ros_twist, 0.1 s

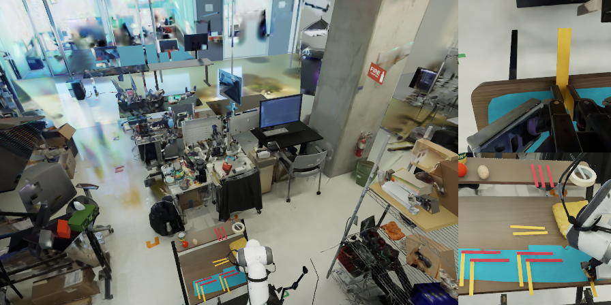R 451 -178 22, -4 1 -100, 2 100 1, 11. Camera -528 370 2040, 77 -27 -57, -33 -95 0

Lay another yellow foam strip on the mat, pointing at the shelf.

twist: {linear: {x: 0.001, y: 0.001, z: -0.018}, angular: {x: 0.00, y: 0.00, z: 0.00}}
gripper: {position: 0.000}
